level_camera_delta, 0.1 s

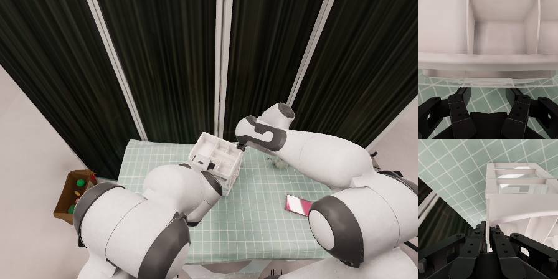R 140 825 611, -37 90 21, -47 1 -88, 5. L -19 926 491, 21 89 41, 89 1 -46, 53. Camera 1073, 0 79 62, 100 0 0

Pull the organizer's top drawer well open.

R497504497499500500495 L470500438494501503512
